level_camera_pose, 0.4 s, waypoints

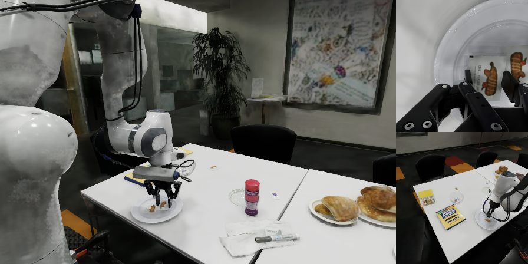R -141 482 736, -2 100 0, -97 -1 26, 44. Camera 509, -1 28 96, 100 3 0
R465620434498600500403499526044

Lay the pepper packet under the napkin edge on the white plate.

R465622435500600499404500528057
